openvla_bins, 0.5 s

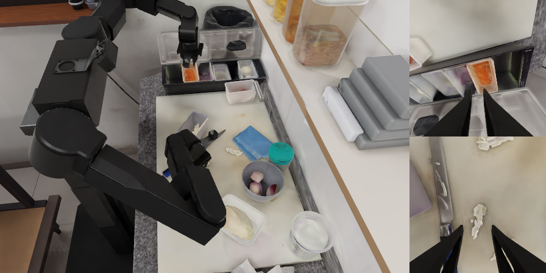R -18 96 1058, 20 47 86, 65 58 -48, 46. L -57 -319 1237, 3 50 86, -99 -12 10, 19. Camera 922, 0 -64 -77

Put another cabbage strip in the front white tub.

128 140 144 128 128 128 119 128 128 128 128 128 128 50
